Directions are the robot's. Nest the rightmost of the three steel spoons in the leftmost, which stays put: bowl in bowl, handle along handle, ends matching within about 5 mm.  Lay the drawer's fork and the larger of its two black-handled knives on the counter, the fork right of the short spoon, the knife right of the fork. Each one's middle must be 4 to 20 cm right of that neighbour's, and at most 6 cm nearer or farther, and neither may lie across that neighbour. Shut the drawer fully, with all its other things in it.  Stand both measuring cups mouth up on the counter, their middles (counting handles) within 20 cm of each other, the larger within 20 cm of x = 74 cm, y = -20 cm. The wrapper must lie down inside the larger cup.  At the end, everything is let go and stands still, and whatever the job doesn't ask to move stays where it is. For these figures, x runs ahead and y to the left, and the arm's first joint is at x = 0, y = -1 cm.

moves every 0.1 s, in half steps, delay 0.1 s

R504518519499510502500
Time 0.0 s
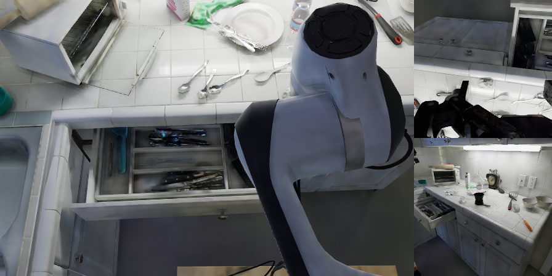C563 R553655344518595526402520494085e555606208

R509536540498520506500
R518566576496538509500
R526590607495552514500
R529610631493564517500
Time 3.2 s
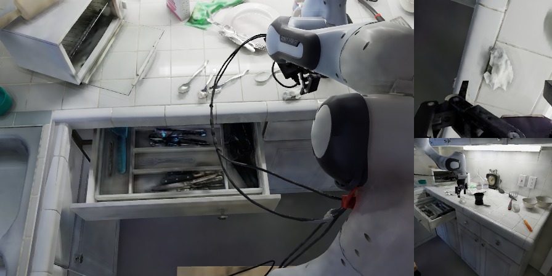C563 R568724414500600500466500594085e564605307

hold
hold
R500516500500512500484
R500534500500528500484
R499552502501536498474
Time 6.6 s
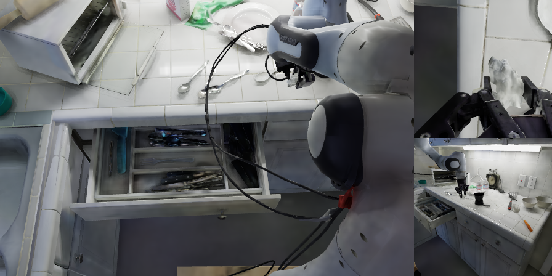C563 R570720417502600502488498599038e564605307

R620428597513506506490
R625460605512506508490
R620480611512504508490
R585506592509500508490
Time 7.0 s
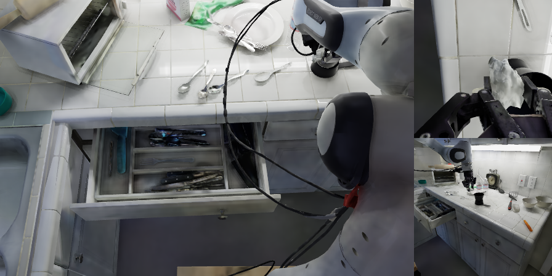C563 R587707427503599511495489599038e567605307

R554524573504498508490
R523524547502496508490
R508516534500494507490
R503504524501494506490
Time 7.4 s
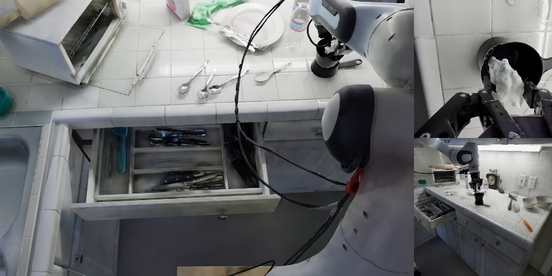C563 R596709435502599513497487599038e570611313

R503496521501494506490
R500494517501494506490
R501496516501494506490
R502500511499494504490
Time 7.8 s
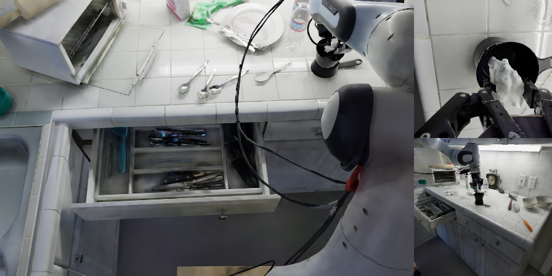C563 R596709437502599514497486599038e571612314

R503502507
R502502504
hold
hold
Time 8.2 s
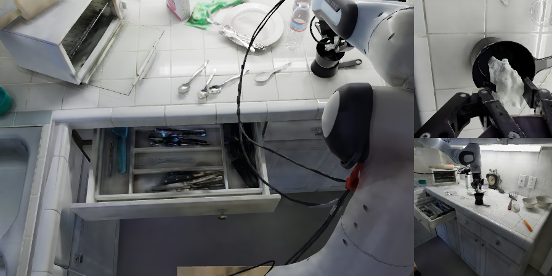C563 R596709438500599514495486599038e571613315

hold
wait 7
R497518501
R494538505
R493548507
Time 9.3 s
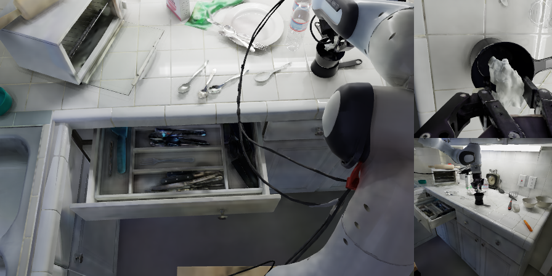C563 R596710438499599514494486599038e572614316

R495554511
R497548515
R500540517
R500526517506502499490
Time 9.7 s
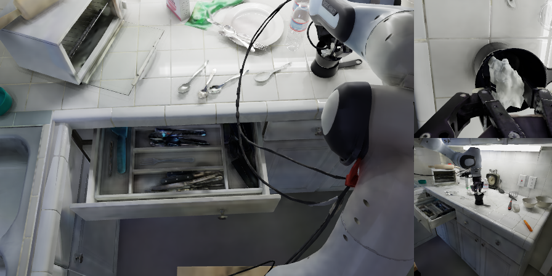C563 R595716438498599511494489599038e572616318

R500516517506502499490
R500508517507502497490
R500506517507502497490
R500506517507502497490
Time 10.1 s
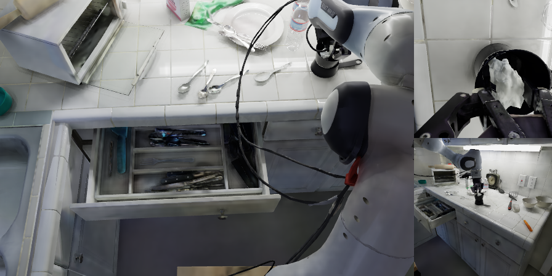C563 R595718438498599511494489599038e572617319

R500506514507502497490
R499506512504502498514
R498506506503502499511
R499504502501502498511
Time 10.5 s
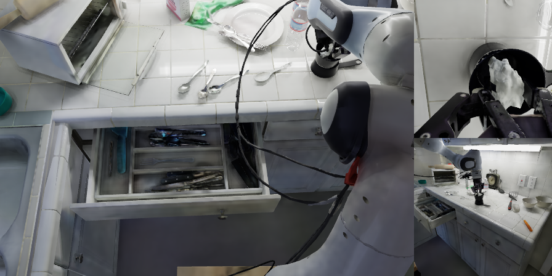C563 R595718439499599513494487599038e572617319

R500500500500502500505
hold
hold
hold
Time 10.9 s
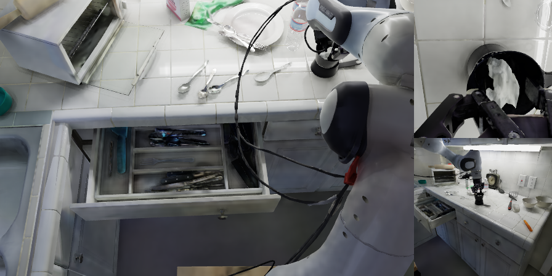C563 R595719440499599514495486599049e572618319

hold
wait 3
R499472497
R499448497
R500434483501500498492
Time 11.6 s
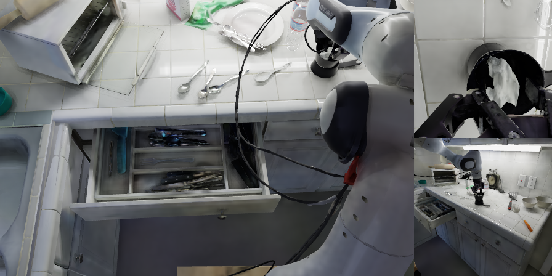C563 R595718440499599514495486599049e572617319

R498428467503500499492
R496454442504500501482
R495480419504500501487
R497500416506498502482
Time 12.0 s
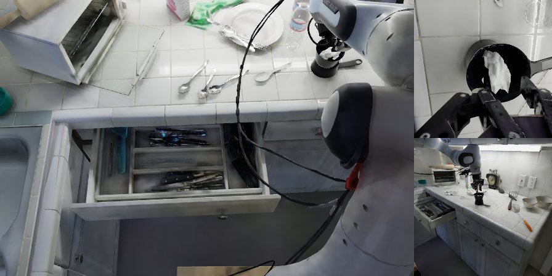C563 R595710439500598517496483598033e571613315

R498510418507496500491
R499506438504496501492
R498500457504494501500
R498494474503494499500
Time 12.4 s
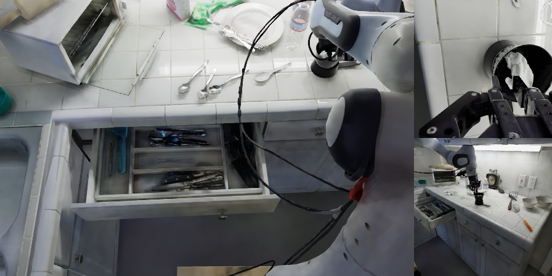C563 R595711430499598519498481598020e570607308

R500494486503492499500
R500494490503492499500
R500496493503492499500
R500496493503494499500
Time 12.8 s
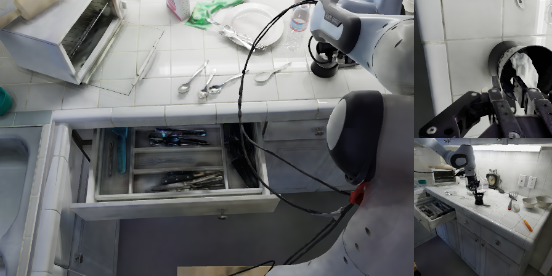C563 R595711428500598520497480598020e570605306

R498496496
R497498498
hold
hold
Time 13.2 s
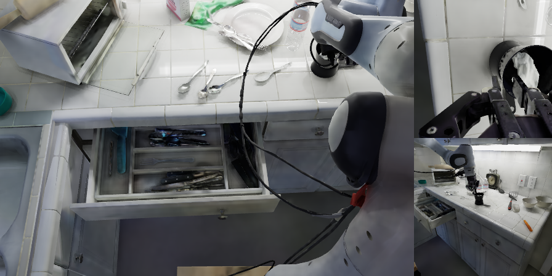C563 R595711427499598521495479598020e570604305

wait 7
R501516506
R500532507
R500544510
R501550513
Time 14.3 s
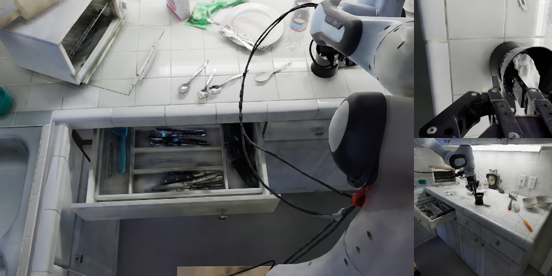C563 R595712427499598521495479598020e570605306

R500548514
R500542514
R501530513
R499518512
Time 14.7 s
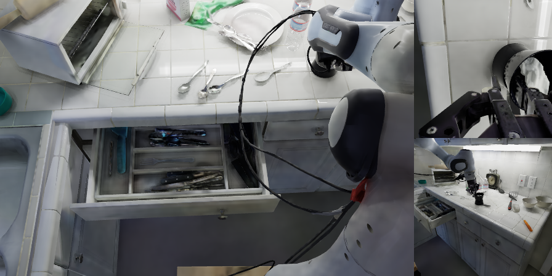C563 R595718427499598521495479598020e571607308

R499510512
R499504512
R499504512
R499504509
R500504510500500500480
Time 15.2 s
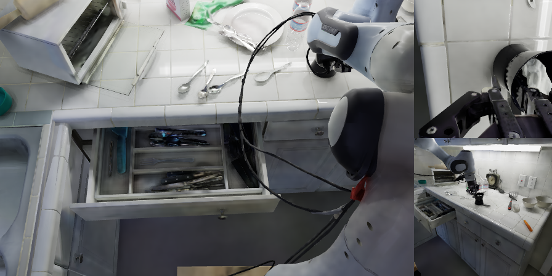C563 R595719428499598521495479598020e571607309

R500504510500500500480
R499504509500500500483
R499504504500500500493
R499504502497500501495
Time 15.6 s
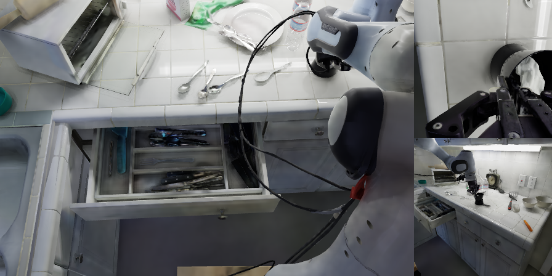C563 R595719429499598521495479598004e571608309

R499506497
R499506497
R499506494
R500506493
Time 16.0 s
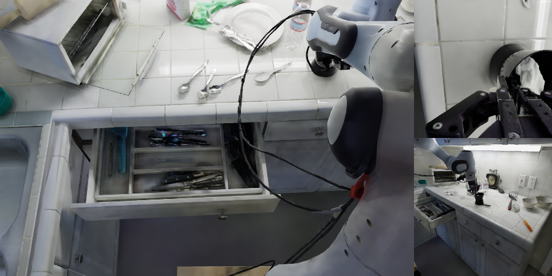C563 R595719430499598522495478597004e571608310

R500504493
R500504493
R508486491497498501496
R520466489
R561468481498488499496
R601470477500482500496
R631474476503476499496
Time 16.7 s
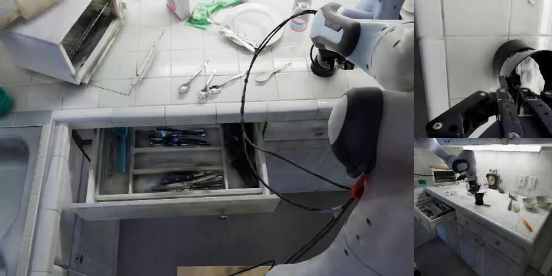C563 R597719429499598519494481598004e571608310

R645476476504474501496
R646480479504474501496
R641484482504472501496
R630490487504476501496
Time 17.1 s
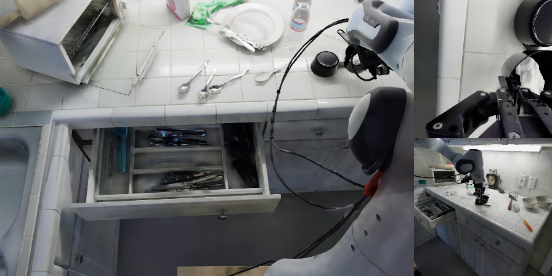C563 R617718423496598519483481597004e578609308

R623496490504478501496
R613508495504484501496
R604518496504490501496
R587528501504494501496
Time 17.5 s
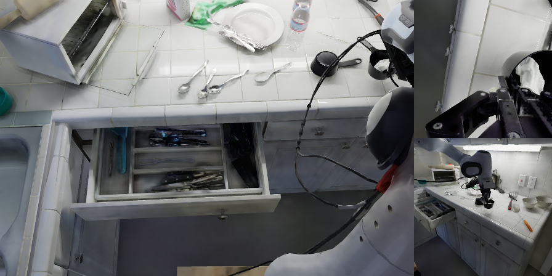C563 R638721419494598518472481594004e587614310

R573536504504496501496
R549530507
R529520510
R518508512506498499496
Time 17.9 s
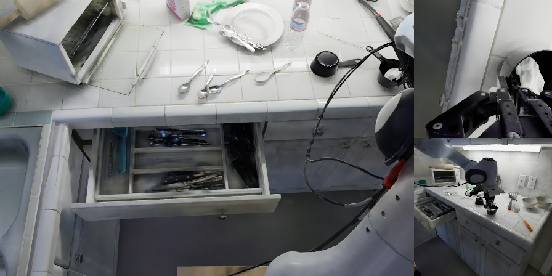C563 R648729417493598517471482594004e592620312

R514506512507500497495
R512506508
R512506508
R512506508
R512506508
R512506508
R512506508
R510506507504500498514
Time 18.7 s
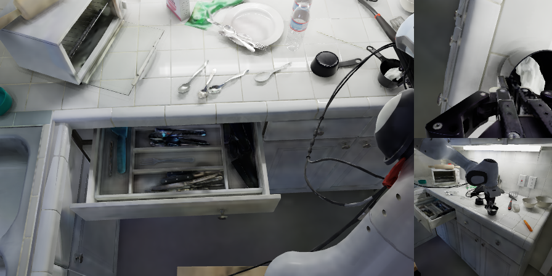C563 R648729418492598518470481594004e593621313

R510506507504500498514
R510504507504500498513
R512494508
R508482506
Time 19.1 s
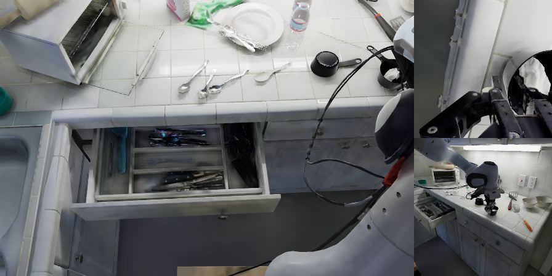C563 R649733418493598518470481594018e593623313

R505476503
R502480501
R498488496
R496492492
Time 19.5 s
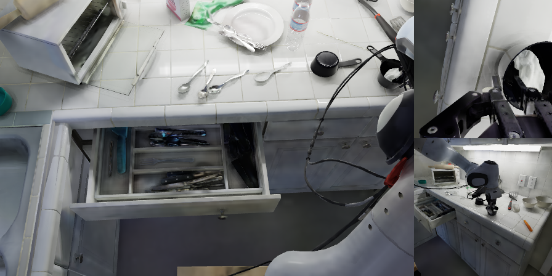C563 R650731420493598520470479593018e594623313

R494496491
R495498489
R495500489
R495502489
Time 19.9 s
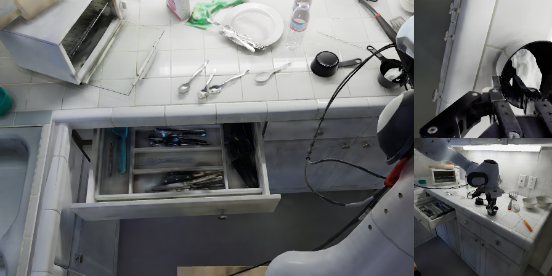C563 R650730420493598521470478593018e594623313

R497500491
R498500492
R499500494
R501500496
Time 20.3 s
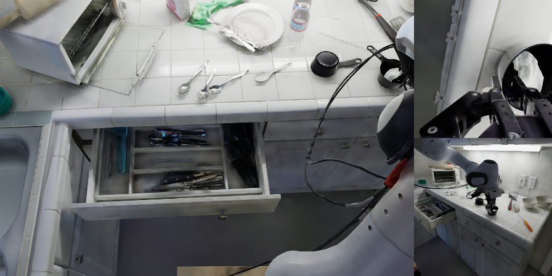C563 R649730419493598520470479593018e594622313

hold
hold
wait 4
R502474497
R504448491
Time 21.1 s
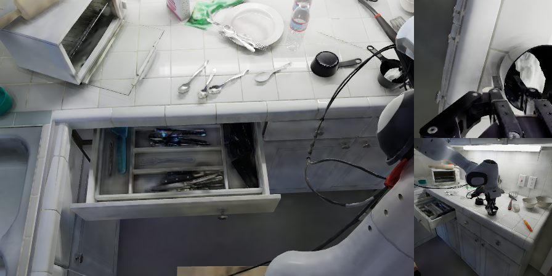C563 R649730418493598519470479593018e593621312

R506416485
R506396480
R474406485509522518509
R440426493516542537509
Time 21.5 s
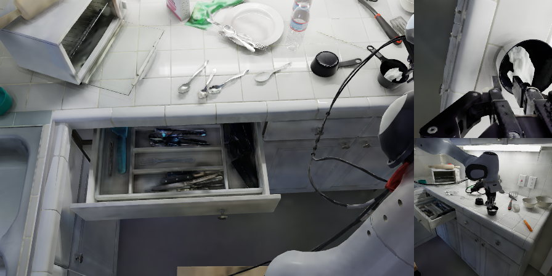C563 R650721417493598519470479593018e592618310

R403462504525566559519
R380488512530578569512
R375502516531586575521
R378508518530590574512
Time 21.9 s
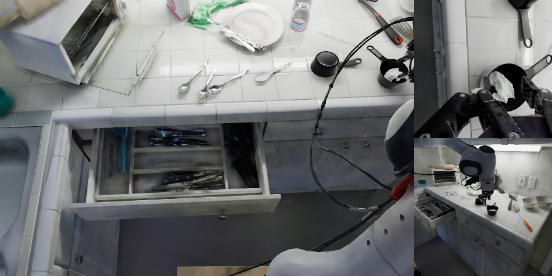C563 R637711418474590535505465593040e590611303

R382508516530594574522
R386506511527594574513
R393504507525590570523
R430504496516566547516
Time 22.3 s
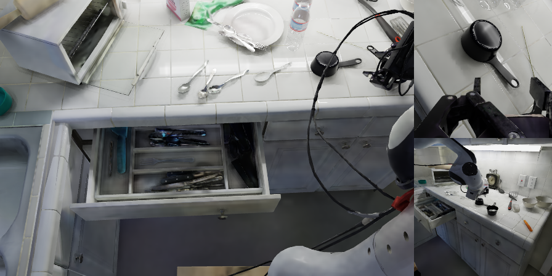C563 R617712423462567563558464573061e587606298

R441506494514562543512
R466502493509550533506
R460514502512556540509
R476518500508544530509
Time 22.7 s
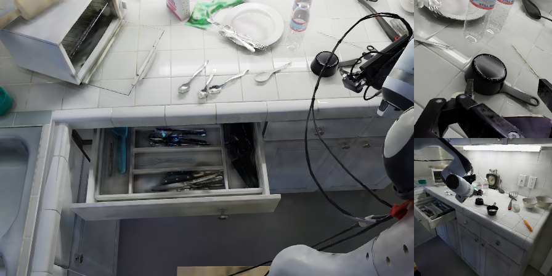C563 R605712424467552579583476551076e584603296

R464530507511550537506
R478528504507542529500
R483552515505540528500
R490574525505536528500
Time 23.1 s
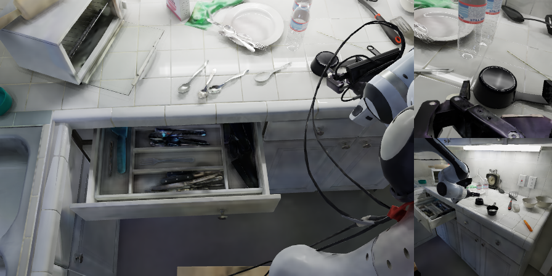C563 R598714425477542588594488531083e584603296

R497584529506530523500
R500588532505524521500
R509568526503516514500
R515546525500512510500
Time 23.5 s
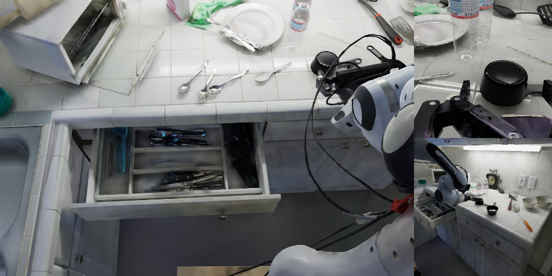C563 R595722427483536592598497519083e587607300

R515528520498510506500
R513516516498510503500
R510514514498508503500
R509518511498508503500
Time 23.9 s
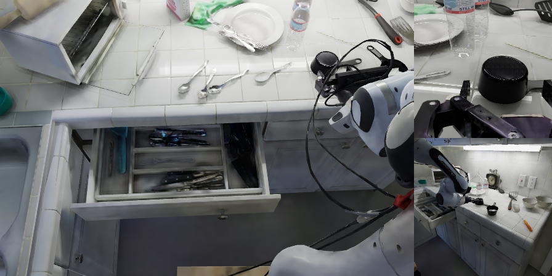C563 R596724428484535592598499517083e589609302

R506518509496506502500
R505518506
R505514503
R504508501
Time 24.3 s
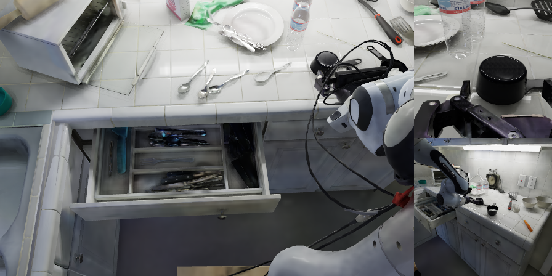C563 R597726429486535593599501515083e589610304

R503504499
hold
hold
hold
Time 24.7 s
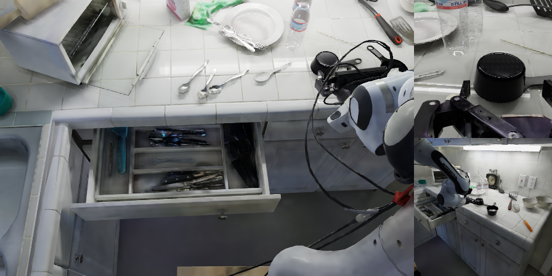C563 R598727430486536592599501514083e589611304

R499498497
R499496497
R499496497
R499496497
R499496497
R499496497
R497504515
R495510533
R492516550
R491526562
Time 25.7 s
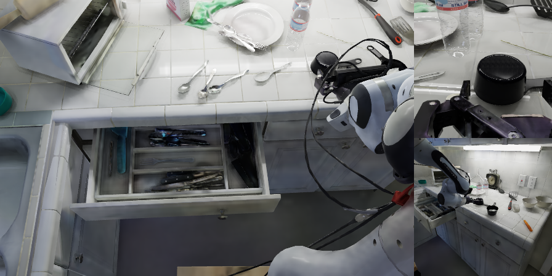C563 R597726431486536592599500514083e589612305

R492534568
R496540570
R501540566
R503540563
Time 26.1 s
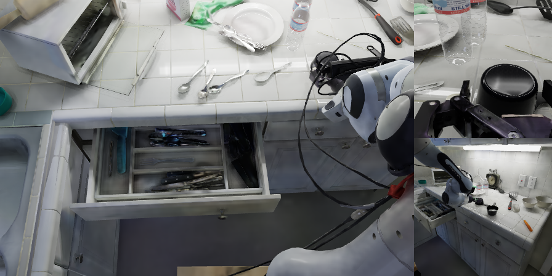C563 R595728438486536592599500515083e589615309

R506532545
R507524529
R508518517
R508514510
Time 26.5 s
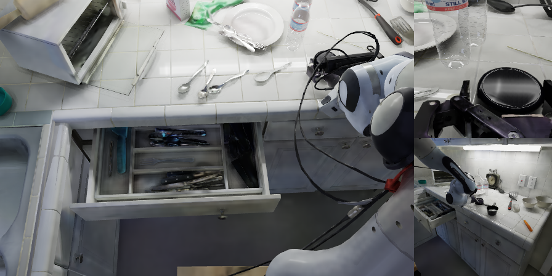C563 R594731445486536592599501515083e590620314

R507512507
R505512506
R504510505500502500460
R502508504500502500460
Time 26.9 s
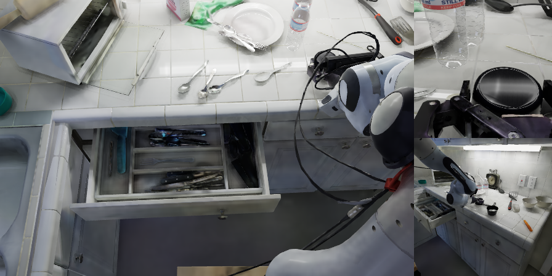C563 R595732445486536592599500514082e590621314

R501506503500500500460
R500504500500500500460
R500504500500500500460
R499504497500500500460
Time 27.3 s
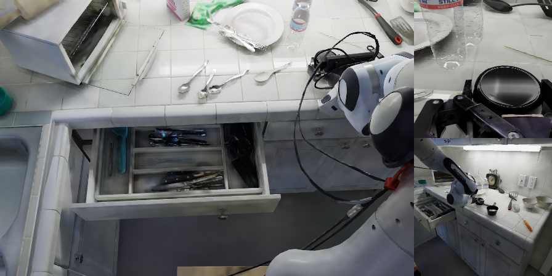C563 R595732446487536592599500514079e591622315

R499504497
R499504497
R499504497
R499504497
R499484497503494485490
R499462497505488472490
R506444492509480448490
R510426485513474429490
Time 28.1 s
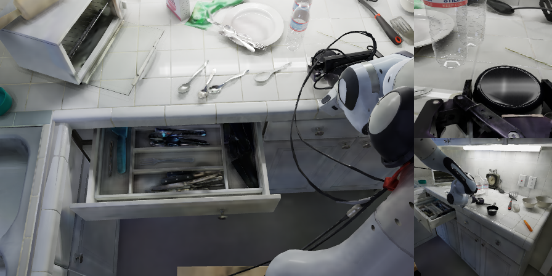C563 R595731447487536592598492517079e590621315

R514418476517470415490
R514414466522468408490
R514418459526468406490
R514424454527468404490
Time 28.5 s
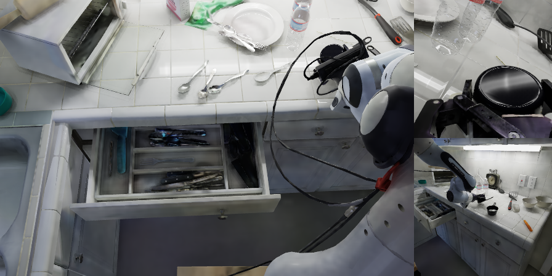C563 R599725446489535593582450528079e585617313

R517436446528470405490
R518444445530472404490
R521452441530474404490
R522456440531476402490
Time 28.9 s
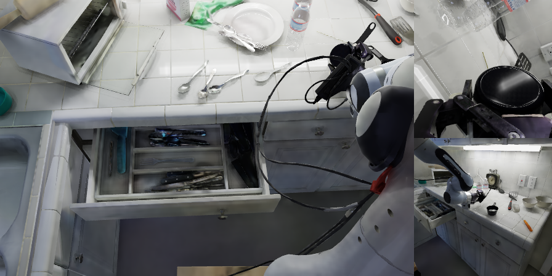C563 R603721441491530595548418531079e582613311

R521460441531478402490
R518460445531478402490
R513464449527480400490
R509468455525482400490
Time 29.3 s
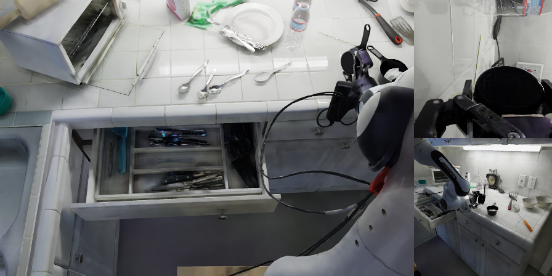C563 R610720434493521598490403520079e582612309

R503470461523482399490
R499474466522482401490
R497478469522484401490
R496484473520486400490
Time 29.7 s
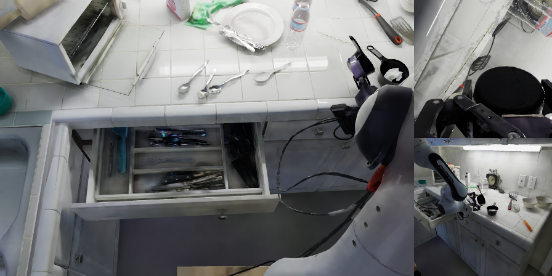C563 R613721429494516599440420509079e581612310

R496492478520486400490
R494500481517486400490
R493508485516486406490
R492512487516486414490
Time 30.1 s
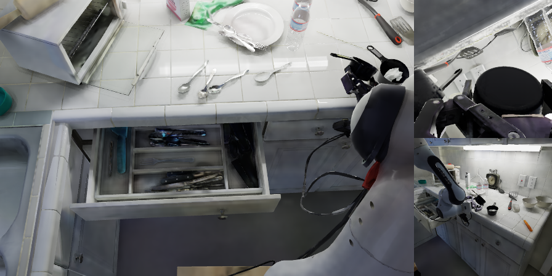C563 R615722426495513599408461500079e580613311

R488508492512490433490
R489504495511492452490
R487494498509494472490e481504514
R488484499507496486490e481500506
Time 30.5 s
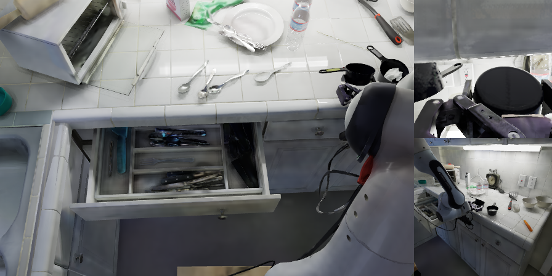C563 R615727425494512599400495495079e580615314

R487480501506496495490
R487478501507496500490
R488478499507498500490
R491478499508498503490
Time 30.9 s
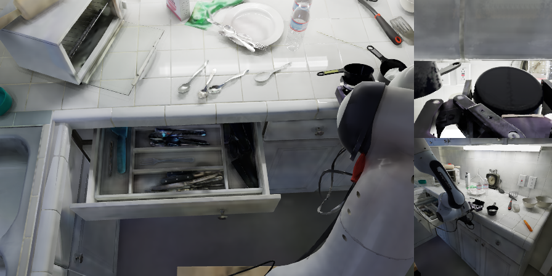C563 R615727426494512599400500494079e578616316

R492484497506498502490
R493488495
R495492494
R497494493
